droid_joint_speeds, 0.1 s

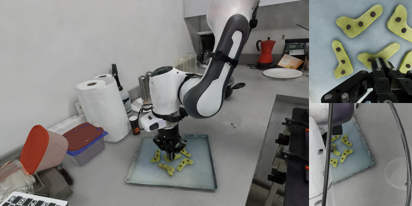R joints 1 43 22 -115 -33 152 -59, 527 244 23, 0 0 -100, -96 -28 0, 7. Camera 251 594 488, 60 -66 -45, -77 -62 -13

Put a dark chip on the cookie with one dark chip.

[0.00, 0.00, 0.00, 0.00, 0.00, 0.00, 0.00, 0.76]
